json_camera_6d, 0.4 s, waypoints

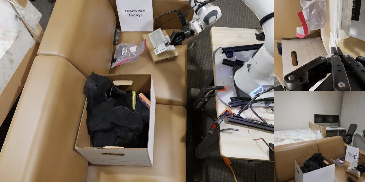R 184 -281 1340, -83 53 19, 42 37 83, 3. Camera 1198, 0 -46 -89
{"arm": {"position": [0.184, -0.281, 1.340], "rotation": [-0.371, -0.766, 0.525, 0.421, 0.365, 0.830], "gripper": 0.003}}

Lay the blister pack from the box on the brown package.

{"arm": {"position": [0.195, -0.272, 1.365], "rotation": [-0.374, -0.760, 0.531, 0.429, 0.366, 0.826], "gripper": 0.030}}
